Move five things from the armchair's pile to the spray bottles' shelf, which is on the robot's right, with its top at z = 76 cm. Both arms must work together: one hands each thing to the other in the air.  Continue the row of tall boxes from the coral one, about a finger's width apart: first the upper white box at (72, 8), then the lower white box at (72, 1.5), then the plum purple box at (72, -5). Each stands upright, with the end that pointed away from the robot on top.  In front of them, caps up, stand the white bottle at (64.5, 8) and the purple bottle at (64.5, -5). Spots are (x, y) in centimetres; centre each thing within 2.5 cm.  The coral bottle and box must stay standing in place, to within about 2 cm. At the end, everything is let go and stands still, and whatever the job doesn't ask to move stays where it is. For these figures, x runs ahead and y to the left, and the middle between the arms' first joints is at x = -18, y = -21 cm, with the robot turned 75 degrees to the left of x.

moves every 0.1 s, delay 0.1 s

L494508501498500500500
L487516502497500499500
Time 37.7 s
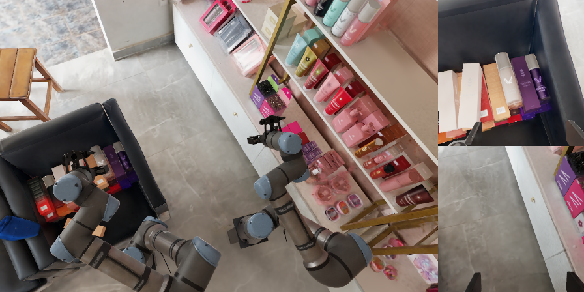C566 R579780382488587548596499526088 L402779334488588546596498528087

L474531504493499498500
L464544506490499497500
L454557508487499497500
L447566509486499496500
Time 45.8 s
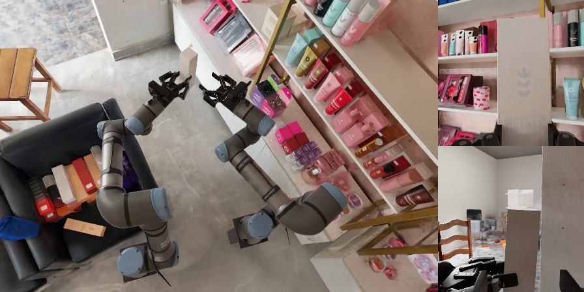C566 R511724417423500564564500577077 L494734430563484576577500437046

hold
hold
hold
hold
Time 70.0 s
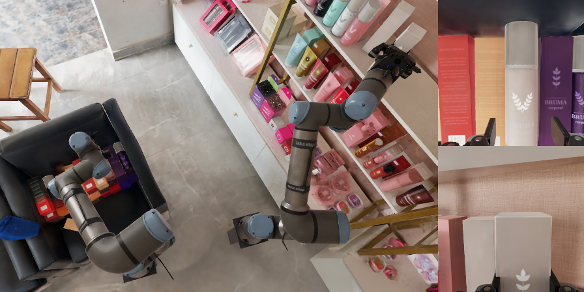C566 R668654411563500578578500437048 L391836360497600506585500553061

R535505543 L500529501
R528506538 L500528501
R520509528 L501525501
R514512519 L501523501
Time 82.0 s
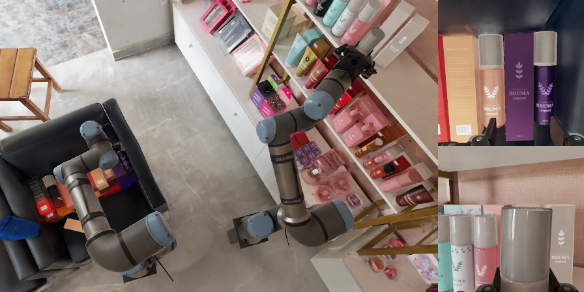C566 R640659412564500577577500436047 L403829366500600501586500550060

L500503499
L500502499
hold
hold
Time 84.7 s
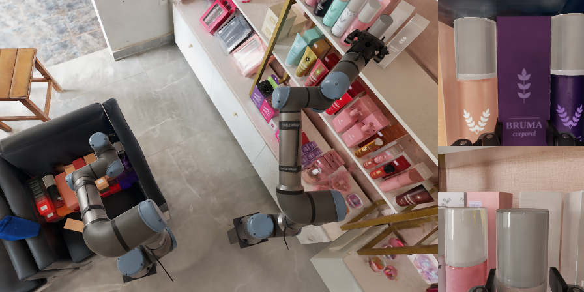C566 R659664435563500578578498437059 L403857366500600501586500551045

L502496498500500500460
L502496498500500500460
L501496499
L500496499
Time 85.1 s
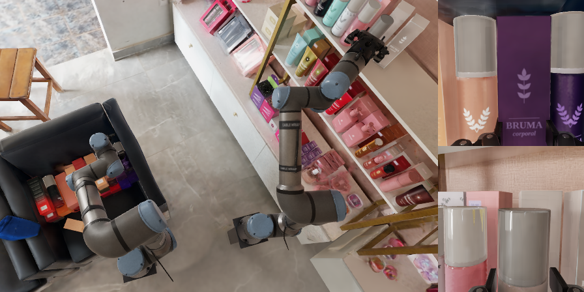C566 R659665435563500578578498437059 L404857366500600501586500551045

L500497500
L500498500
R493498491 L500486500
R485497483 L500475501
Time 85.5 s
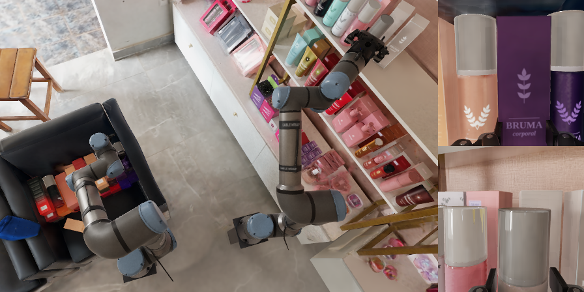C566 R659665435563500578578498437059 L404856365500600501586500551045

R474496467 L499454501
R465496454 L499437501
R451501444500498500500 L500420501
R439506438500495500500 L501407501
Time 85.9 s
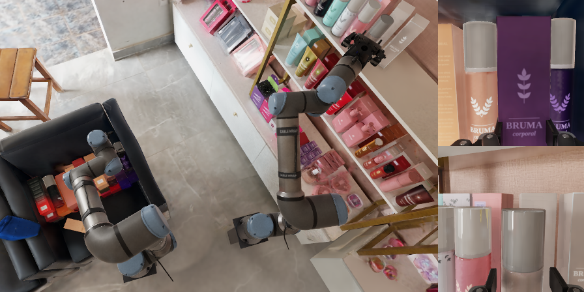C566 R655664431563500578578498437059 L404849366500600501586500551045

R426518451500487500500 L509400506505503499490
R415528465500480500500 L518397511509505499490
R408536480500473501500 L532406521517510498490
R404541491500469501500 L543415530523513498490
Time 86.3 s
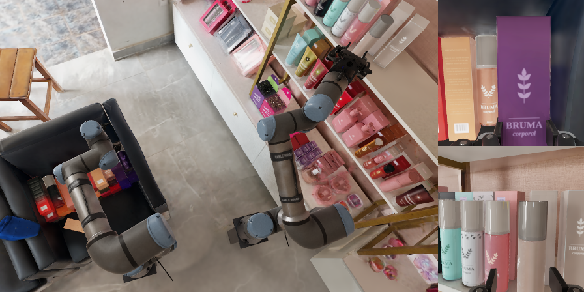C566 R637667417556500583583498444059 L406824367500600504587498549045

R401544497500467501500 L552426536528516497490
R399545500500466501500 L557434540531517497490
R398546501500466501500 L560438543532518497490
R398546501500465501500 L561442543533519497490
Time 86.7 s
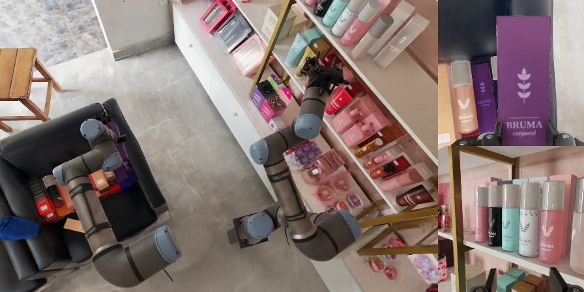C566 R613678416532500595595498468059 L417805375504597525592487537045

R398546501500465501500 L562443543533519497490
R398546501500465501500 L562443543533519497490
R397546500500465501518 L563443543533519497490
R397546500500465501518 L563443543534519497490
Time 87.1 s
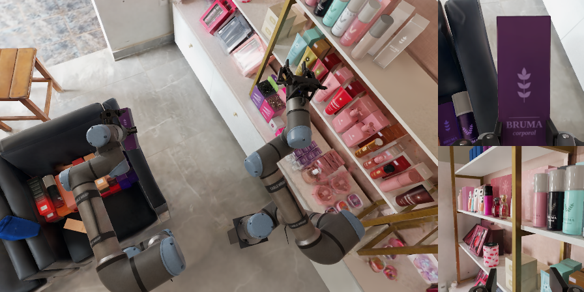C566 R588689417503501600600499497059 L431791386512586550596477517045

R397546500500465501518 L563443543534519497490
R398546500501465501518 L563443542534519497490
R398547500500465501511 L563443542534519497490
R398547500500465500500 L563444541533519497490
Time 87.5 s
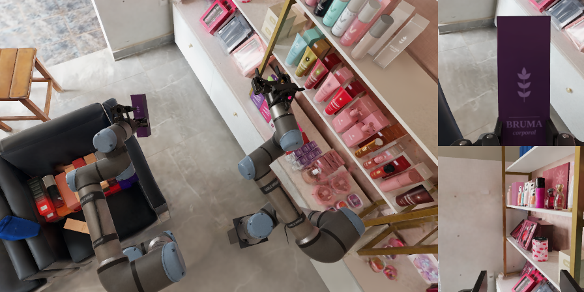C566 R567699417478501598598499522077 L444779395521571567596473498045

R398547500500465500500 L563445541533519497490
R398547500500465500500 L563445541533519497490
R400546500500466501500 L563445541533519497490
R402545500500467501500 L563444541533519497490
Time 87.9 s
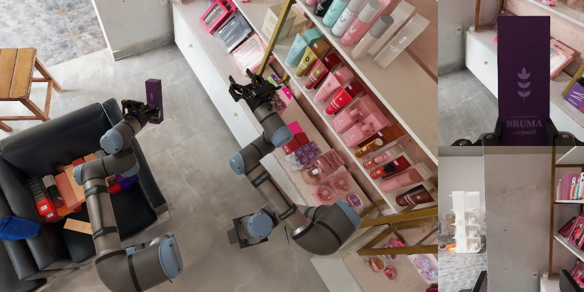C566 R542710417451501587587500549077 L459765405534550580594475476045

R414540499500470501500 L563444540533519497490
R425535499500474501500 L563444540533519497490
R448525499500482500500 L563445539533519497490
R467514499500488500500 L562447539533518497490
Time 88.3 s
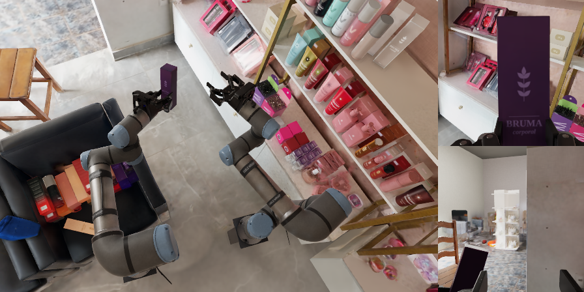C566 R519721417429500571571500571077 L474751416548526584588483455045

R482507499500494500500 L555454534529516497490
R492503500500497500500 L548461529525514498490
R496500500 L534474520517510498490
L521485513511507499490
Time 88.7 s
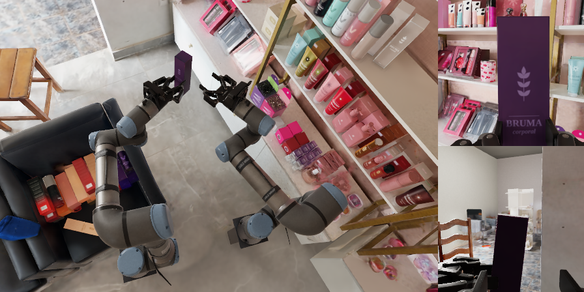C566 R511725417423500564564500577077 L488738425560503580580494440045

L512493508506504499490
L505498505503502500490
L502500503
L501501502
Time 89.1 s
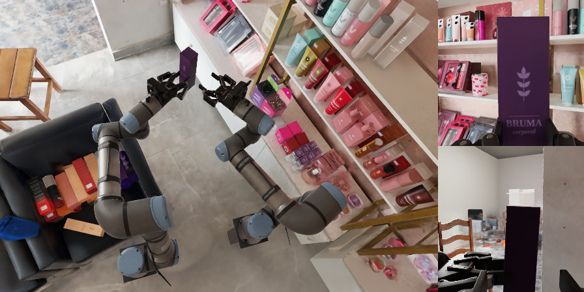C566 R511724417422500563563500578077 L493733428564495576576500436045

L500501501
hold
hold
hold
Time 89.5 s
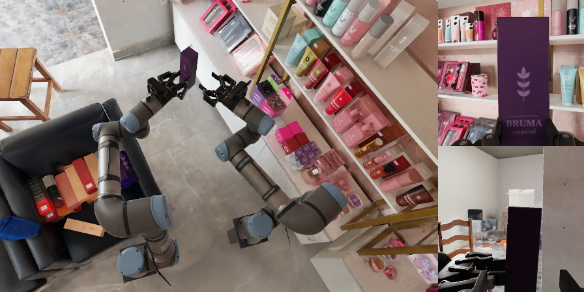C566 R511724417423500563563500577077 L494734428565495576576500435045

hold
R491500508499500501500
R482500516498500502500
R468499530497500503494
R456499541496500504494
R453499544496500504494
R453500543497500503490
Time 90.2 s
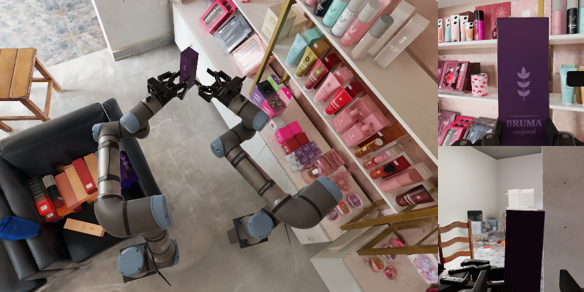C566 R504724423423500563563503577075 L494734428565495576576500435045

R465500532498500502460
R476501521499500501460
R486501512499500501460
R493501506499500500460
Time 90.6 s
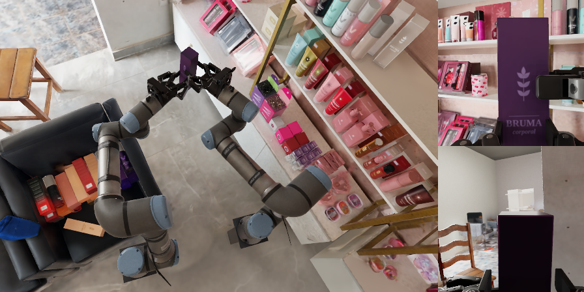C566 R495724431423500563563506577064 L493734428565495576576500435045

R496501503499500500460
R497501501500500500460
R498501501500500500460
R498501500500500500460 L502501500
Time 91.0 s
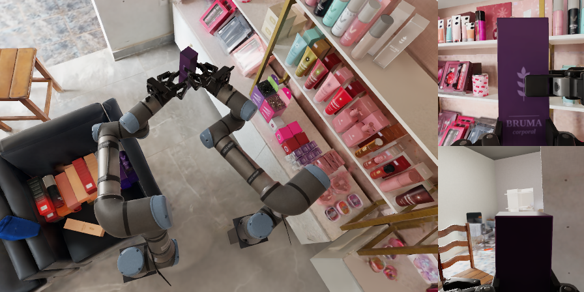C566 R494724432423500564563506577048 L493734428564495577577500436045

R498501500 L502501500
R498501500 L502501500
R498501500 L502501500
R498501500 L502501499
L502500499500501500526
L502500499500501500526
R498500500 L503499499500501500526
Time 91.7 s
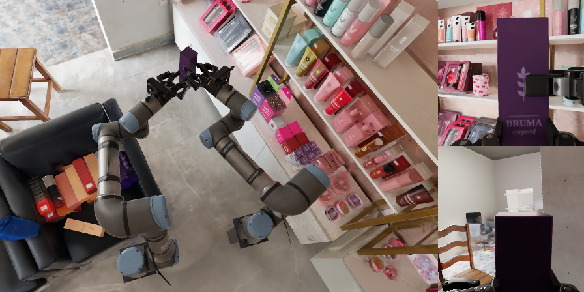C566 R494724432423500564564506577048 L493734428564495577577500436045

L503499499500501500526
R507500509 L494500490500501500526
R517500519 L485501481500500500510
R541494522500505500490 L468508465498499499500
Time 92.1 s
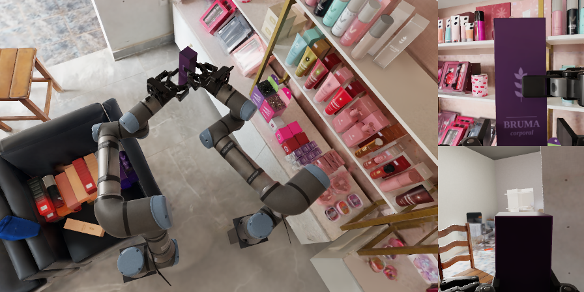C566 R494724432423500564563506577048 L493733427565495576576500435071

R561487522500509500490 L453514451495498499500
R578477507500515499490 L442530447487496498500
R589467490500520499490 L435543446479493497500
R595462476500524499490 L433556451472491496500
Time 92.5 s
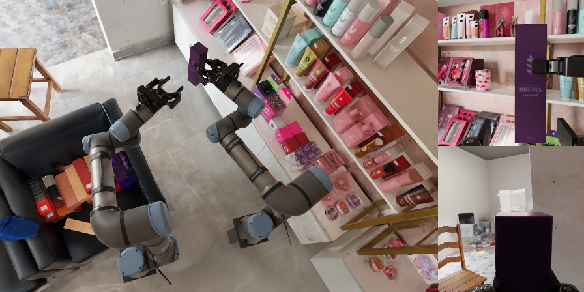C566 R504722437426500567567506574048 L485735419564497577577498436072

R598459467500527499490 L432564454468490496500
R600457463500528499490 L433569457465489495500
R600457460500528499490 L433571458464489495500
R601457459500528499490 L433572458463488495500
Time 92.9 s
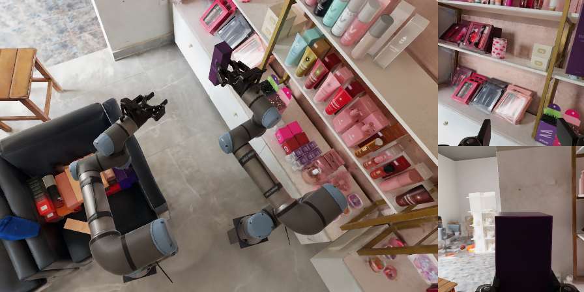C566 R527712432441501581580506559048 L468748408557514581581482445072

R601457458500528499490 L433573458463488495500
R601457458500528499490 L433573458463488495500
R601456458500528498490 L434573457463488494500
R601456458500529498490 L434573457463488494480
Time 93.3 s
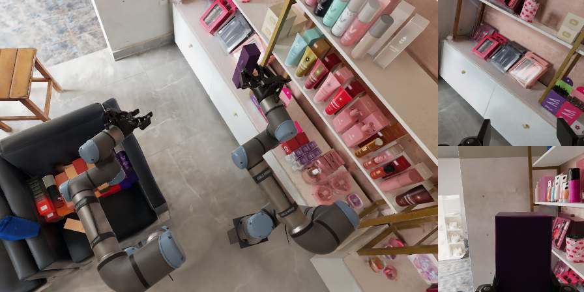C566 R554700421464501593593505536048 L450767397549539578585462465072

R601455457501529498490 L434573457463488494480
R601455457501529499490 L434572457463488495480
R601455457501528499490 L434570457463488495490
R601455457500528499490 L434569457463488495490
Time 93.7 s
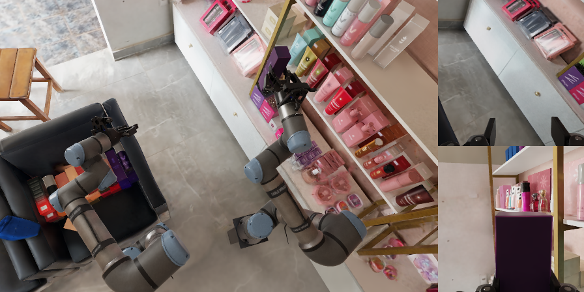C566 R578690412487501599599503513048 L433785387544559568586450488057

R601455457500528499490 L434570457463488495500
R601455456500528499490 L433570457463488494500
R601455456500529499490 L433570457463488494500
R601455456500529499490 L437575460463489494500
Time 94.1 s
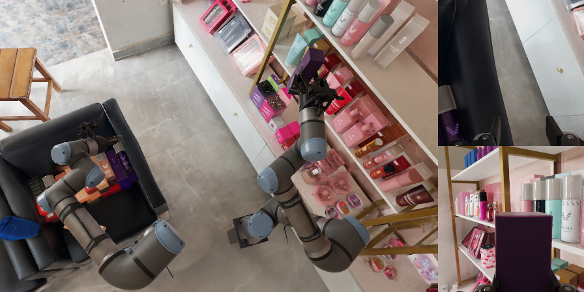C566 R602679402511501599599502489048 L417802377541576551583446513052

R601455455500529499490 L441581463464489495500
R601454455500529498490 L461589474469491496500
R600454455500528498490 L479596485475492497500
R598456457500528498490 L498588496483495498500
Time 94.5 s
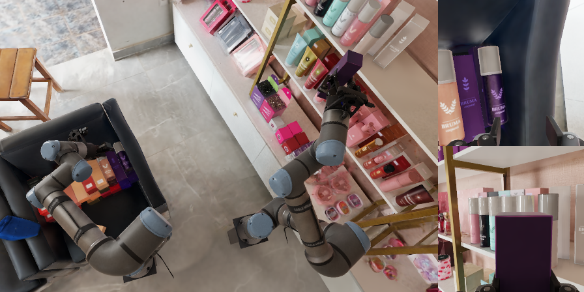C566 R626668392534501594594501466048 L404821368541586531579450536052

R597456457500528499490 L511580503490497498500
R585462462500524499490 L513557505495498499500
R575466467500521499490 L511537504
R552477477500515499490 L507521503
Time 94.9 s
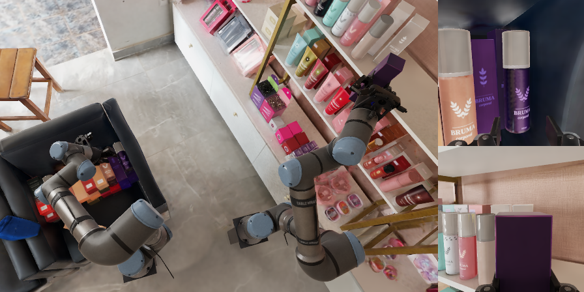C566 R647659383553500585585500447048 L404838367541588523577453544052

R533485485500510499490 L504511502
R518492492500505500490 L502506501
R509496496 L502503501
R504498498 L501501500
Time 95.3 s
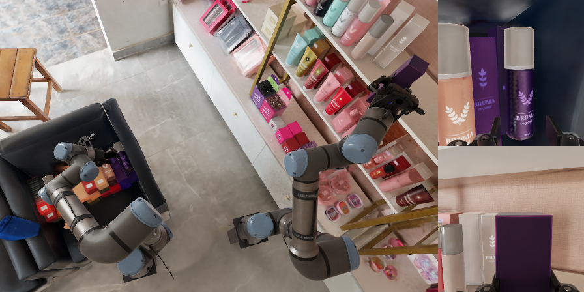C566 R659653378563500578578500437048 L406844368541588523576453544052

R502499500
hold
L499498500
L499498500
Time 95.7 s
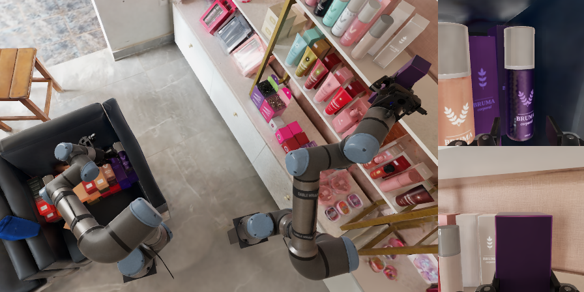C566 R660653377563500578578500437048 L406844368541588523576453545052

L499498500
L499498500
L499498500
hold
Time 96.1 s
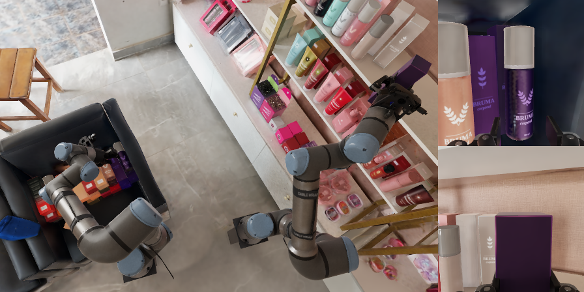C566 R660653378563500578578500437048 L406844368541588523576453544052

hold
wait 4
R508501508 L502507501
R516501516 L505512503499500501500
R529502531500500499490 L507518504
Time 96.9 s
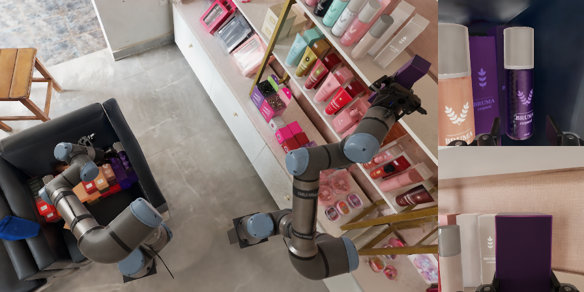C566 R661653378563500578578500437048 L406843368541588523576453544052

R540501543 L509523504
R549502552499500499490 L510526504498500502500
R555502557 L511528505
R557503559 L511528505
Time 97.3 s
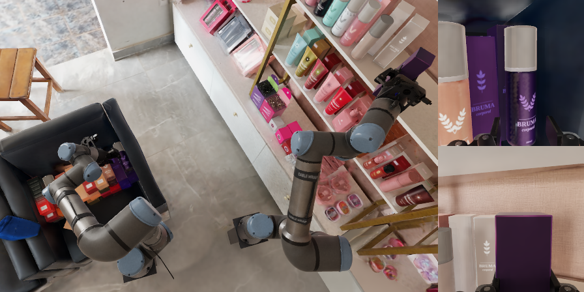C566 R668653388563500578578500437048 L407848369540589522577454545052

R557503560499500499490 L511527504
R550504555 L510524504499500501500
R544504551 L509522503
R535506543 L508519503
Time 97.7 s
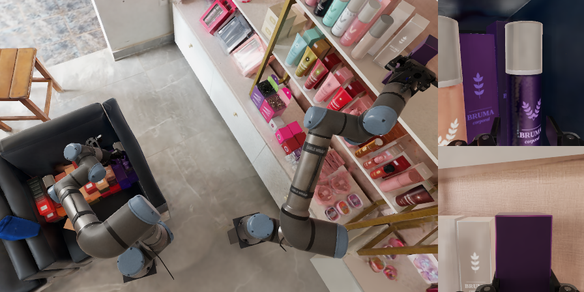C566 R681654402563500578578498437048 L409854371539590522577455545052

R529507538 L507517502
R520510528 L505513502
R514512520 L504509501
R508510512 L503506500
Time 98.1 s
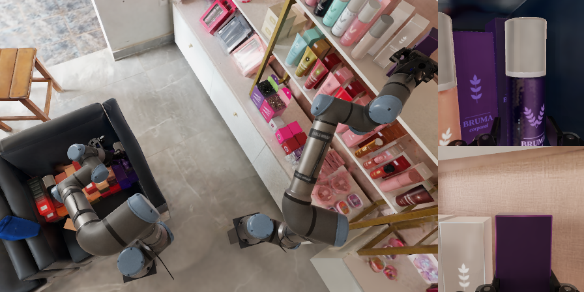C566 R688656411563500578578498437048 L411857371538590522578456545052

R505507507 L502504500
R503505504500500500514 L502503499
R502503502500500500513 L501503499
R501502501500500500513 L501502499
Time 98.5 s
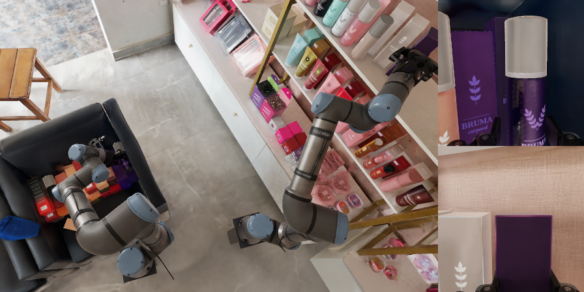C566 R690657413563500578578498437048 L411858372538590522578456545052

R501501501500500500513
R501501501500500500513
hold
hold
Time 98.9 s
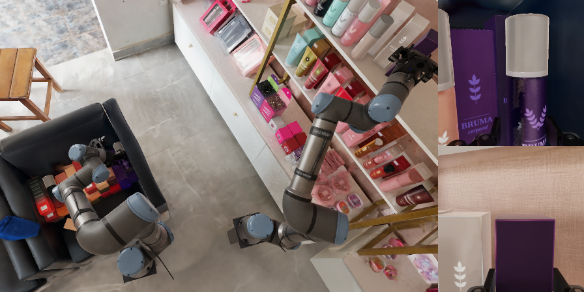C566 R690658413563500578578498437061 L412859371539590521578456545052

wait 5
R493499492
R487498485
R476497472
R468495461
R458496448
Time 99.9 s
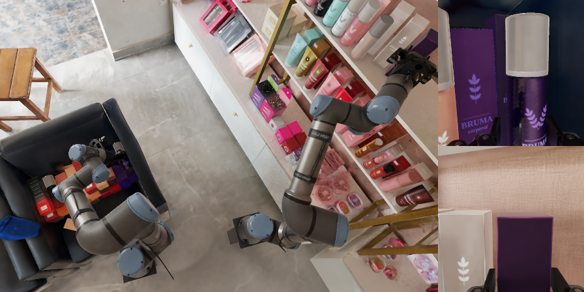C566 R687658411563500578578498437061 L412859371539590521577456545052

R451498437
R446499430
R444500427
R450501434
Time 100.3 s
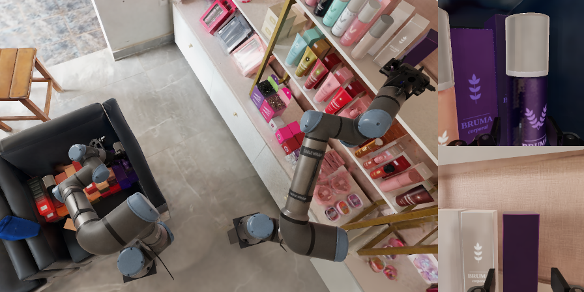C566 R676657397563500578578498437061 L412859371539590521577456545052

R457501441
R471501458
R482501473
R491501485
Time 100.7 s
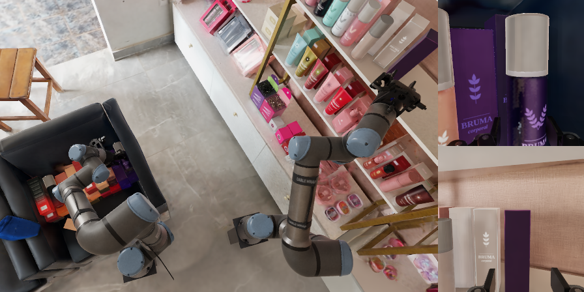C566 R665657383563500578578498437061 L412859371539590521578456545052

R495500492
R498500496
R499500497
hold
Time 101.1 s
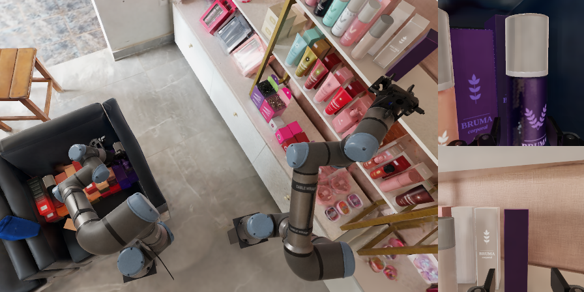C566 R664657380563500578578498437061 L412859371539590521578456545052

hold
hold
hold
L500501500
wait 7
L500507500
L500506500
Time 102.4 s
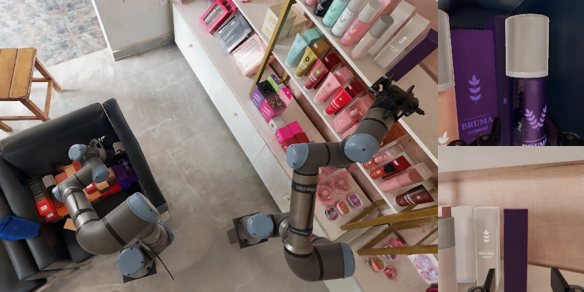C566 R664657380563500578578498437061 L411859371539590521578456545052

L499506499499500501500
L498504499
L498503498
L497502497
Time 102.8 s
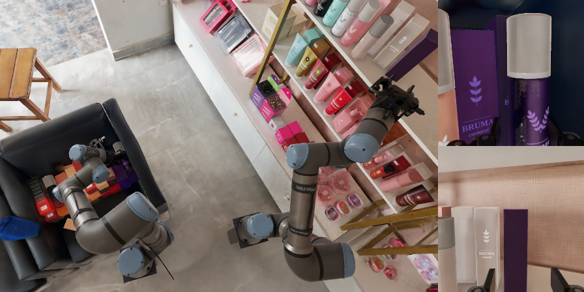C566 R664657380563500578578498437061 L411860372538590521578456545052

L496502497499500502500
L496501496
L495500496
L495500496498500502500
L495499496
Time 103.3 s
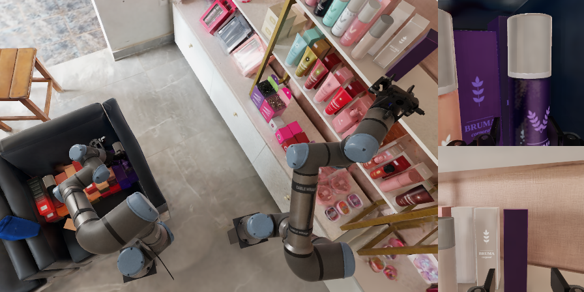C566 R664657380563500578578498437061 L411860371537590521578457545052

L495499496498500502500
L494499495498500503500
L494499495498500503500
L494499496498500503500
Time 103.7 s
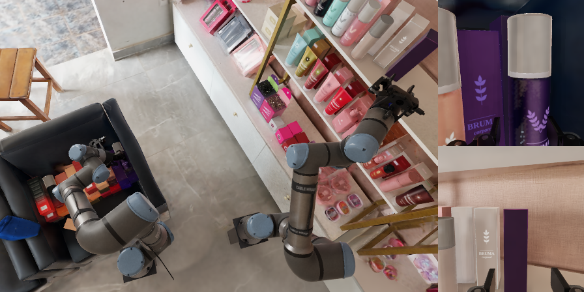C566 R664657380563500578578498437061 L410860371537591520578458545052

L493499495498500503500
L494499496498500503500
L495499497
L497499498
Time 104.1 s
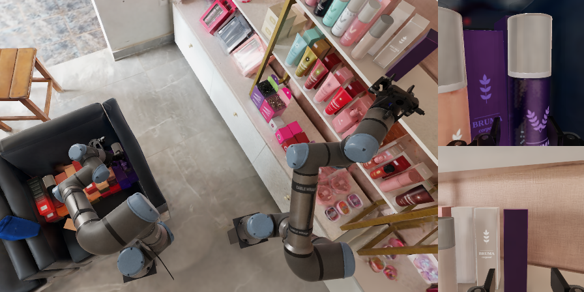C566 R664657380563500578578498437061 L409860370535592519579460546052

L498498498
L499498499
L500500500
hold
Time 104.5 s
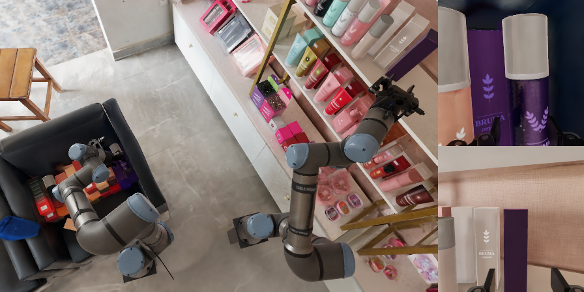C566 R664657380563500578578498437061 L409860370534592519580461546052

L500499501
L500498501
L500498501
L500498501
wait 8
L501499500
L502499500500499500500
L503499501
L503499501499498501500
L504500501499497502500
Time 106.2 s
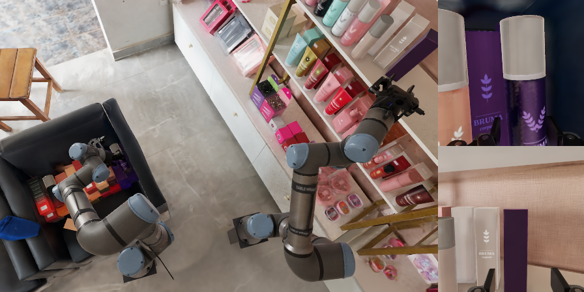C566 R664657380563500578578498437061 L409859370534592519580461547052

L504501500499497503500
L504501500498496503500
L504502500499497503500
L503503500499498502500
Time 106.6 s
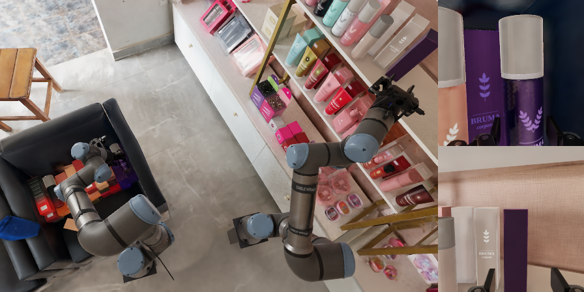C566 R664657380563500578578498437061 L410859370531593519579463549052

L503504500
L502504500499498501500
L502504500
L502504500
